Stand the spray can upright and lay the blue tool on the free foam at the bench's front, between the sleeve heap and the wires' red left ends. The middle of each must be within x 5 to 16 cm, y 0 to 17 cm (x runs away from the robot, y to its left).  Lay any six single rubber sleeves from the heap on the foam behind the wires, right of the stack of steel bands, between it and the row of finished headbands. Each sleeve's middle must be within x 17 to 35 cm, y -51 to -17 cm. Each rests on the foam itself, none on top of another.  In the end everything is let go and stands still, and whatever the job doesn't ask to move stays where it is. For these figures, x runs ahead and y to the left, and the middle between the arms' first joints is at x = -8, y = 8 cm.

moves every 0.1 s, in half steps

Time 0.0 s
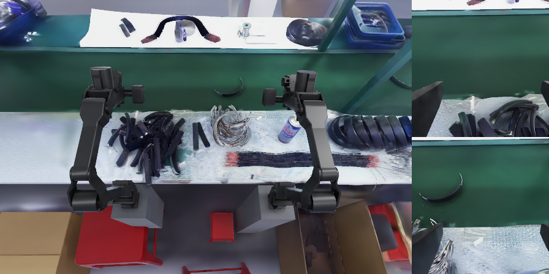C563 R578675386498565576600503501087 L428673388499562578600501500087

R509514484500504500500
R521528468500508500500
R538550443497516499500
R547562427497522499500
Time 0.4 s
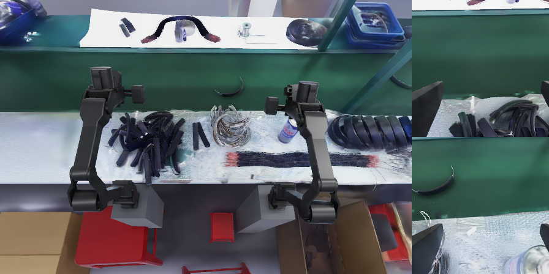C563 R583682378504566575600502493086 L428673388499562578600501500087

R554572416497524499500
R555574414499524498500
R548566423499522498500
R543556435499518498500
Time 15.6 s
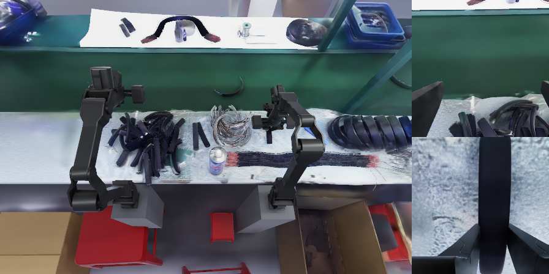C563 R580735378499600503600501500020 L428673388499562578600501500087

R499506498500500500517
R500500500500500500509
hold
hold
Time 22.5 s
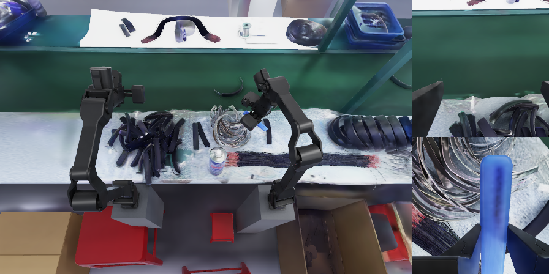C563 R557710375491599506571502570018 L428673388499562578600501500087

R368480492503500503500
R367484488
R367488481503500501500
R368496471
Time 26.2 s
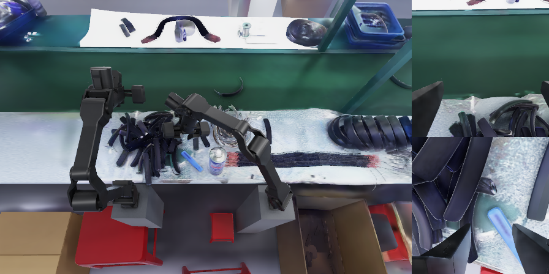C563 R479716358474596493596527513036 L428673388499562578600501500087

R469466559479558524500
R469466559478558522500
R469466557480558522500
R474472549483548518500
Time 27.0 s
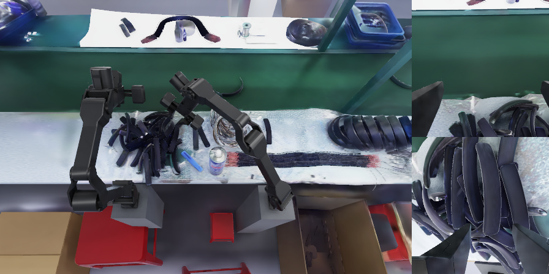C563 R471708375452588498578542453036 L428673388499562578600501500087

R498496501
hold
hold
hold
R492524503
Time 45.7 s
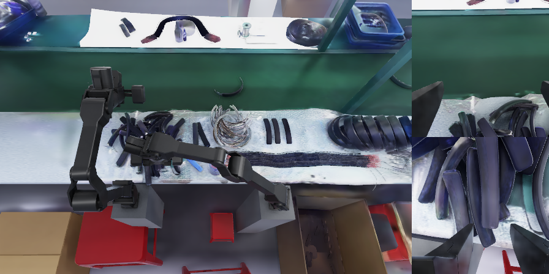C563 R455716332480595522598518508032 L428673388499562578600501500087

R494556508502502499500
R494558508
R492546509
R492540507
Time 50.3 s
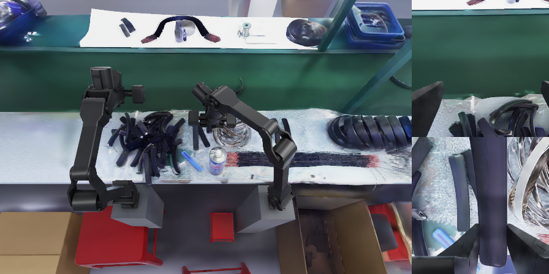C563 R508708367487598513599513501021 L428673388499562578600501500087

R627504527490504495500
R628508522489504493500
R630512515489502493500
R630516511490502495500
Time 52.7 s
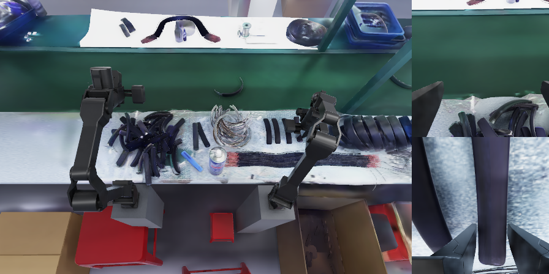C563 R616738370498599490599501489033 L428673388499562578600501500087

R499502498501500502510
hold
hold
hold
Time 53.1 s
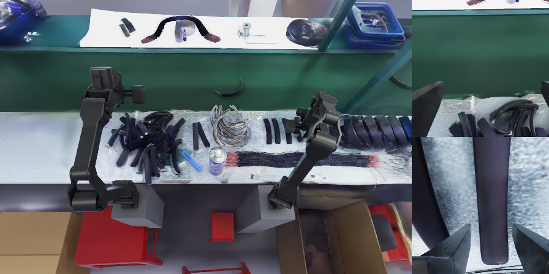C563 R616738370497599490599502489036 L428673388499562578600501500087

hold
R498474501
R498444501
R478428499
R456428496502498499500
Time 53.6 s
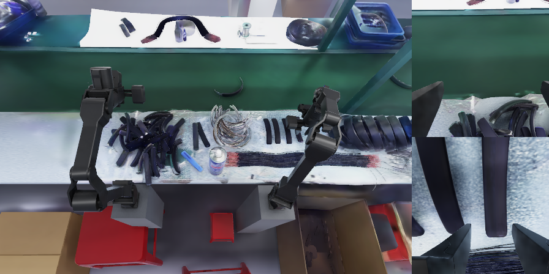C563 R614728370497599490599502490036 L428673388499562578600501500087

R417448492504496499500
R389470489506496500500
R373486486507496502500
R371488487507496502500
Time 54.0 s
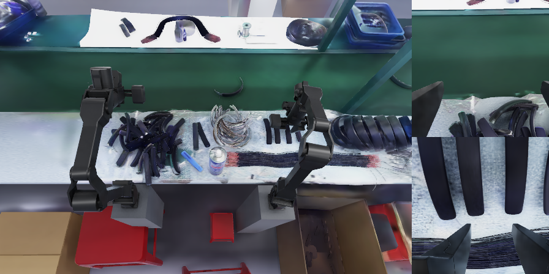C563 R592721368498600494600501493036 L428673388499562578600501500087

R373490486506498500500
R371490487506498500500
R370494485506498500500
R370494485506496500500
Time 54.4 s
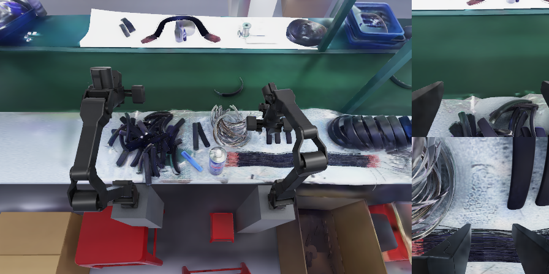C563 R566720365500600498600500495036 L428673388499562578600501500087

R370496485506496500500
R371496487509496501500
R371498487509496501500
R371498487508496499500
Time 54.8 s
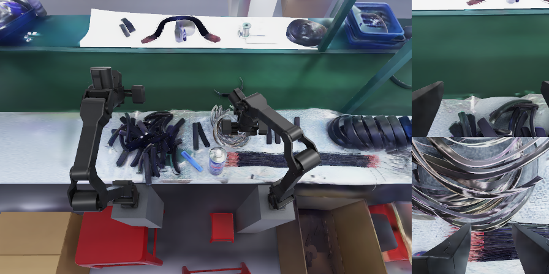C563 R543719362500600503600500499036 L428673388499562578600501500087

R371500487508496499500
R371502487509496501500
R371502487509498501500
R369502487508496499500
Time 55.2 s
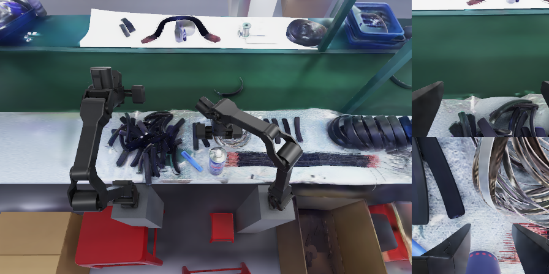C563 R514720359501599510600499502036 L428673388499562578600501500087

R380502488506496500500
R392504488506496500500
R422504493
R446502495
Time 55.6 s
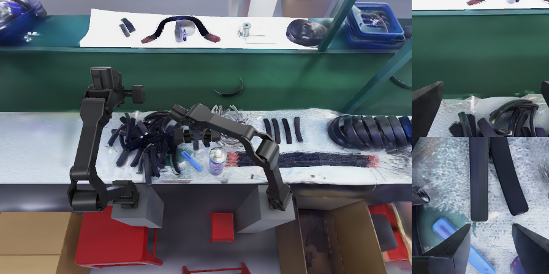C563 R496721357501599514600498504036 L428673388499562578600501500087

R476502498
R491500499
hold
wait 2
R499528504502500499500
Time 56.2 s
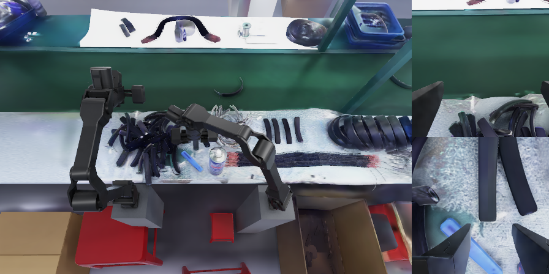C563 R493722357501599514600498504036 L428673388499562578600501500087

R500554506
R502566506
R502558506502498499500
R500548506
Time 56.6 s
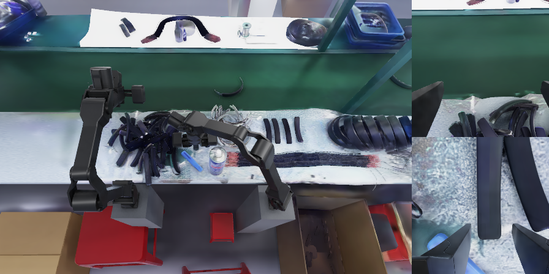C563 R494733358502599516600498504036 L428673388499562578600501500087

R498542507
R497532505
R499528504
R501514502500500500481
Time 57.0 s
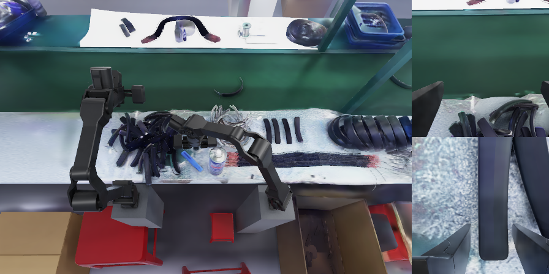C563 R493739359502599516600498505030 L428673388499562578600501500087

R501506502500500500481
R500502500500500500493
hold
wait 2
R501482497500500500495
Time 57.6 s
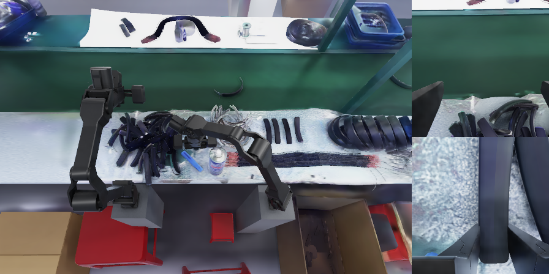C563 R493740359502599516600498505020 L428673388499562578600501500087

R501464496500500500507
R501446496
R501442496
R501446496
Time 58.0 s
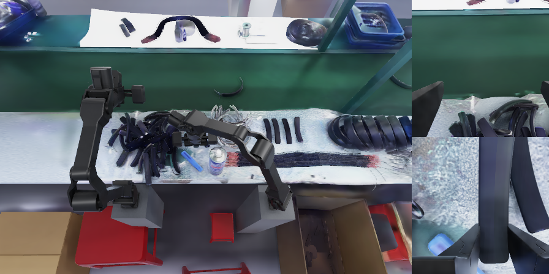C563 R494730358502599516600497505020 L428673388499562578600501500087

R501452496
R499472496
R497490499
hold
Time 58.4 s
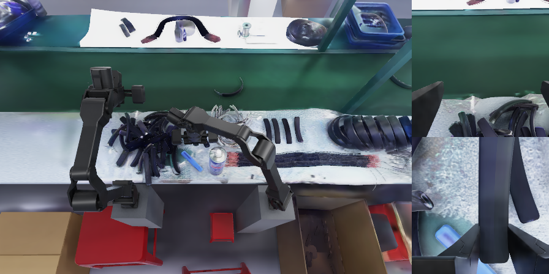C563 R494725358502599516600498505020 L428673388499562578600501500087

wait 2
R532484502
R563472506497500499500
R598464509
R616460507496500501500
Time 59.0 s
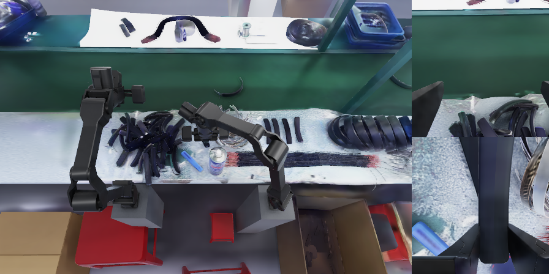C563 R508719359502599515600497504020 L428673388499562578600501500087

R627466508
R630474509498502501500
R632482508
R632488510497500499500
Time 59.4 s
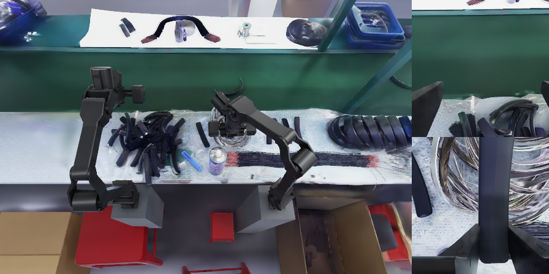C563 R534714361501599513600498503020 L428673388499562578600501500087

R634494510496500499500
R634500510494500500500
R632504508
R632508508496500501500
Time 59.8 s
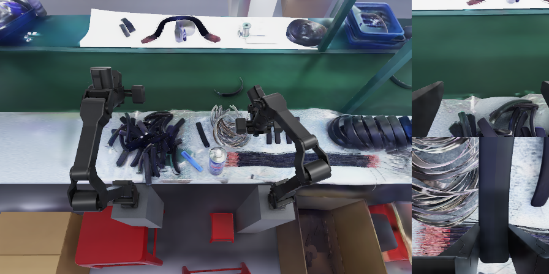C563 R561714363501600509600499502020 L428673388499562578600501500087

R632512508
R630516509496500499500
R630520509
R630522509497500499500
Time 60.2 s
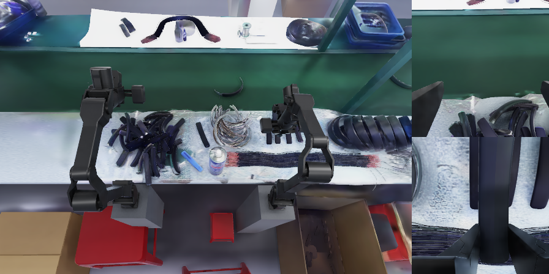C563 R587717364500600506600500502020 L428673388499562578600501500087

R632522510498500501500
R630522511496500501500
R626522510
R624522511
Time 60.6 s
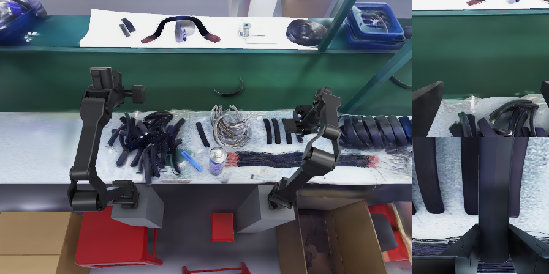C563 R612722366498600504600502501020 L428673388499562578600501500087

R602526510498500501500
R580528507
R553540506
R540550506
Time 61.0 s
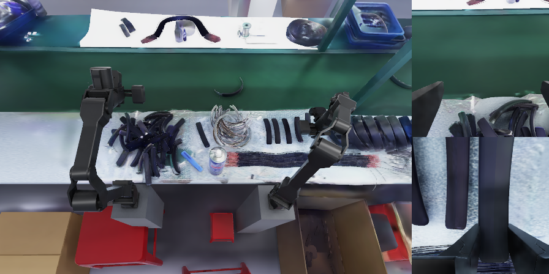C563 R627729367497600503600503501020 L428673388499562578600501500087

R520552504
R509548503
R503536501
R501526502
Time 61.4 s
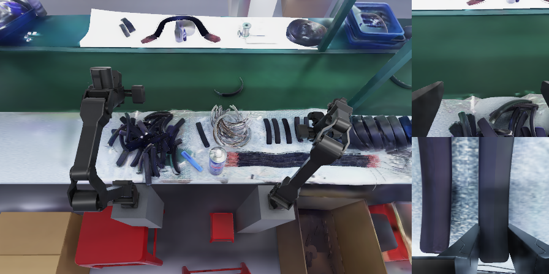C563 R629738368497600503600503501020 L428673388499562578600501500087

R500514500500500500517
R500506500499500498517
R500500500500500500510
hold
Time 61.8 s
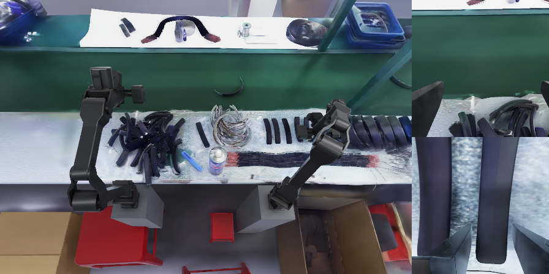C563 R629739368497600503600503501035 L428673388499562578600501500087

hold
hold
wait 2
R498472501
R497444497
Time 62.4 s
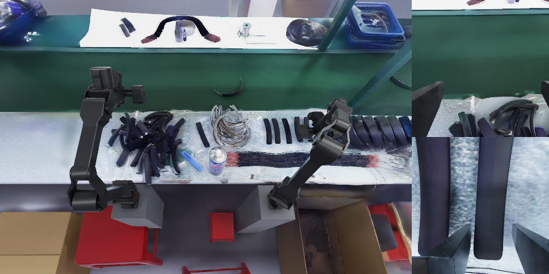C563 R629736368498600504600502501036 L428673388499562578600501500087

R477426495499498498500
R458424495
R418440496501492497500
R390458493503490497500
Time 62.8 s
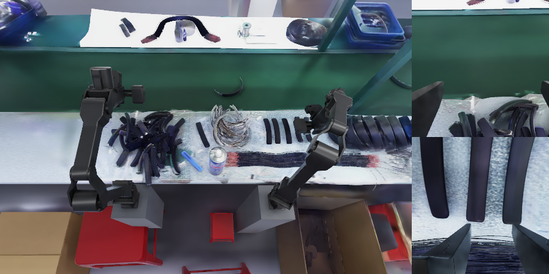C563 R621723367498600504600502504036 L428673388499562578600501500087

R371474493501488496500
R370476491501490496500
R370480491501490496500
R370484491501492497500
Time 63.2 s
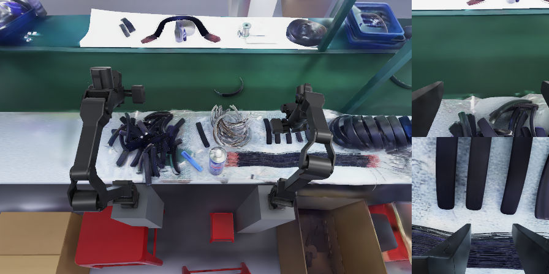C563 R595718366502600504599498512036 L428673388499562578600501500087

R368488492501492496500
R368492490501490496500
R368496492503488495500
R368496492503488497500
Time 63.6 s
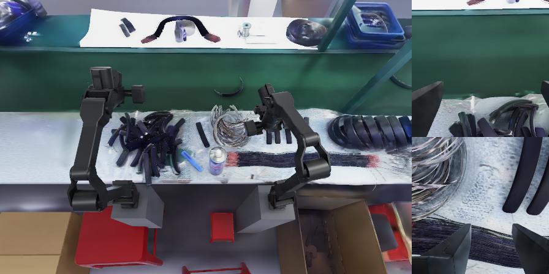C563 R565716364506600506598493521036 L428673388499562578600501500087

R368500492501488496500
R368502492501488496500
R369506494503488495500
R368508492503488495500
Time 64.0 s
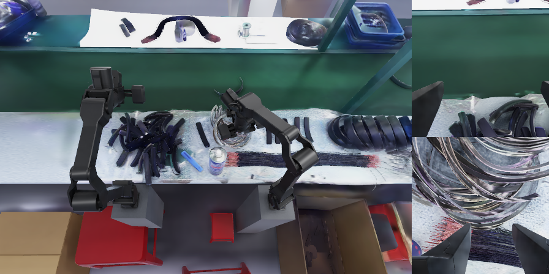C563 R538717362509599508595489530036 L428673388499562578600501500087

R369510494503490495500
R369512494501490496500
R379512492501490496500
R388510493501490497500
